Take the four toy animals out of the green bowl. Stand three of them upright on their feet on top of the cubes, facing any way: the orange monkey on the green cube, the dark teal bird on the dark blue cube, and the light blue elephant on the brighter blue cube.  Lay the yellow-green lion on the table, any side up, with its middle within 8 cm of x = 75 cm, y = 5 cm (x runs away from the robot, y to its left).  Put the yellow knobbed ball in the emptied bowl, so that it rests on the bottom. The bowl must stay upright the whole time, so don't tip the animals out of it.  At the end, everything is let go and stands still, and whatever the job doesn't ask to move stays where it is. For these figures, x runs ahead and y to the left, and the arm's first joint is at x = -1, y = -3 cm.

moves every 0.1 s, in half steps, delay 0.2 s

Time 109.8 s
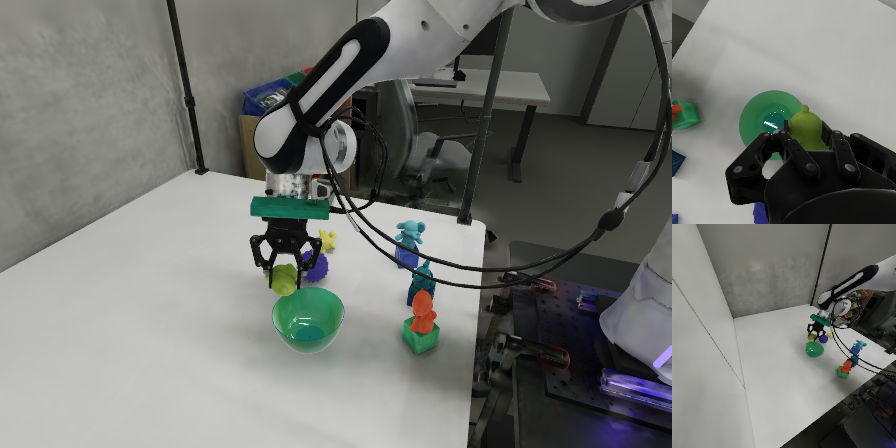C532 R473622384493592461400492499050e567494371

R423540539501530490490
R423556536501530490490
R441546525499522492490
R442550524500520494490
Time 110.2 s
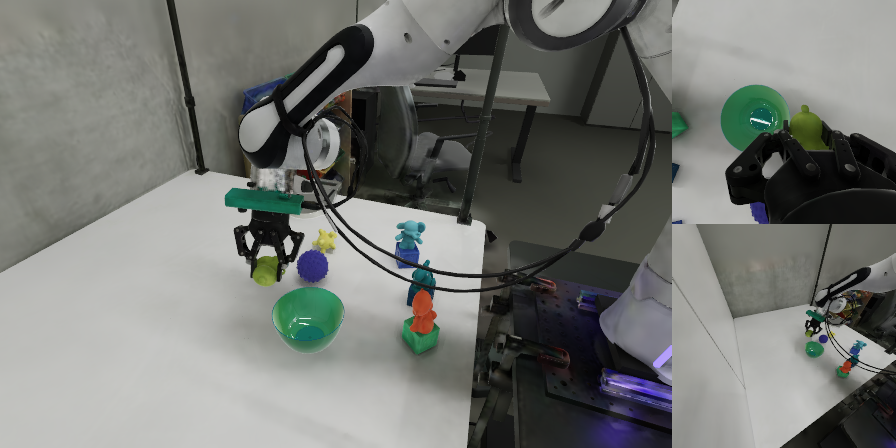C532 R463624390490592463401495515050e564500373

R441552525500520494490
R434556530500524494490
R448542523500518494490
R450552520500518494490
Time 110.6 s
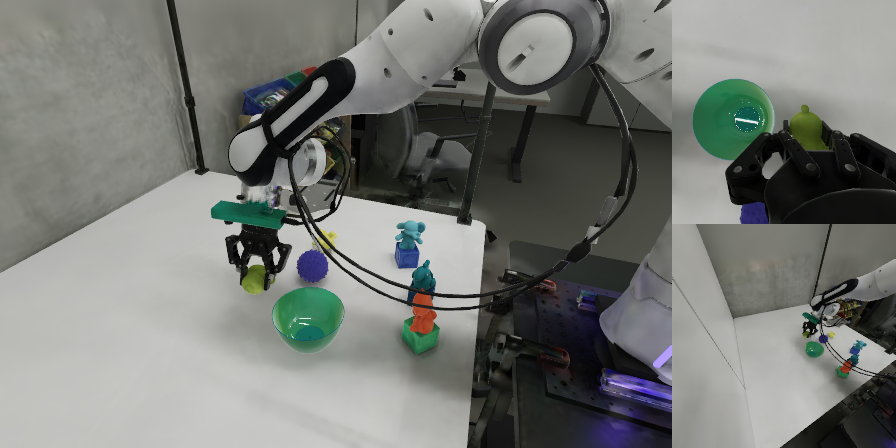C532 R455633394487592464403496526050e558513375

R453558520500518494490
R453560520498518496490
R460554518498516496490
R470548513498514496490
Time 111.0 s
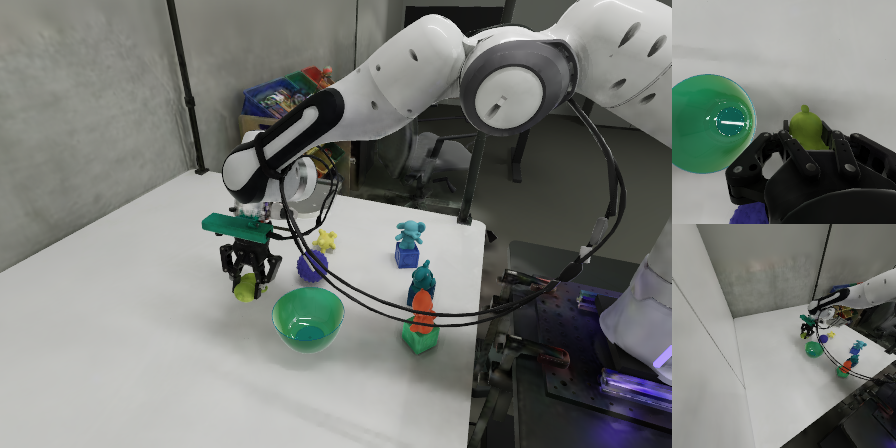C532 R450641396485593466406497533050e556524376

R476538509500510497490
R479530506500508497490
R482522503500508497490
R485516502500508497490
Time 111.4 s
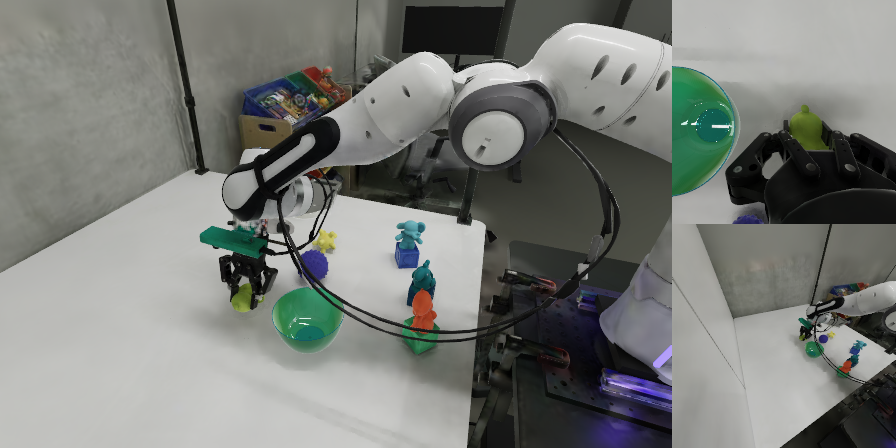C532 R447650398484593466407498538050e555535377

R489508504500506497490
R489506504
R490506505
R492506503
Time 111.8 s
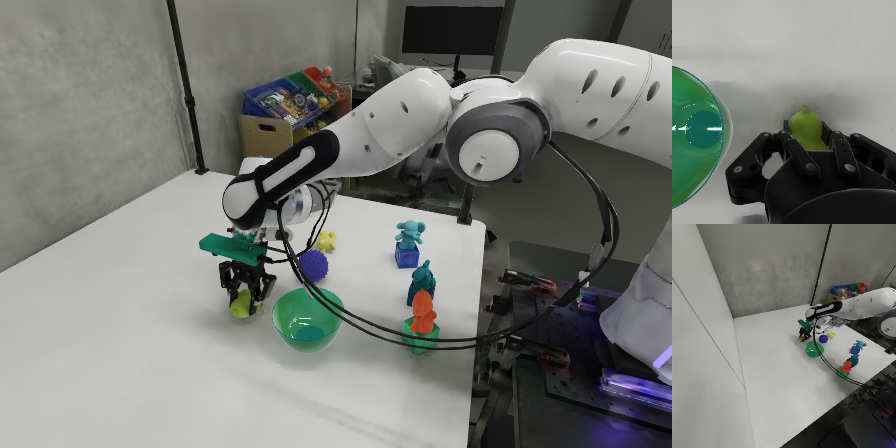C532 R446654398483593466408498540050e555540377

R493506502
R494504500
R494500500
R496496502
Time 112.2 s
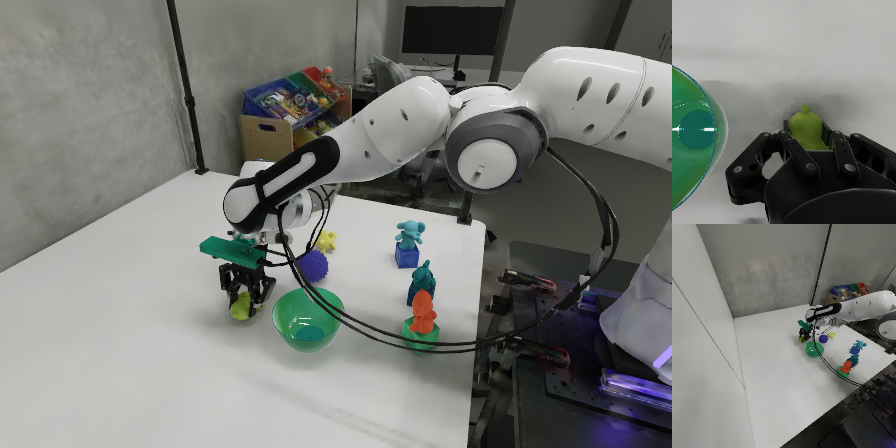C532 R446656399483593467408498540050e555542377

hold
hold
hold
hold
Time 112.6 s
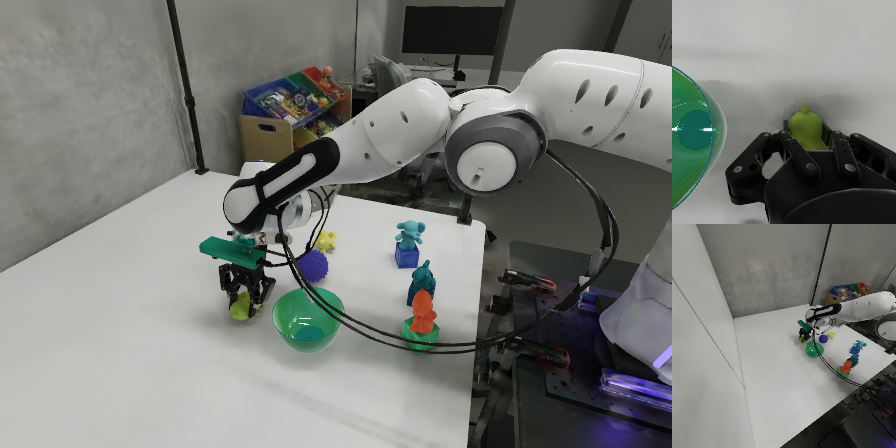C532 R445656399483593466408498540050e555543377

hold
hold
hold
hold
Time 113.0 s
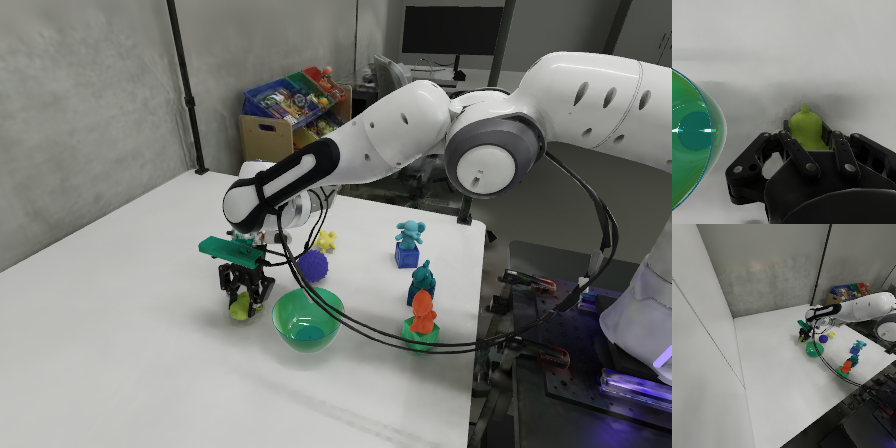C532 R445656399483593466409499541050e555544377

hold
hold
hold
hold
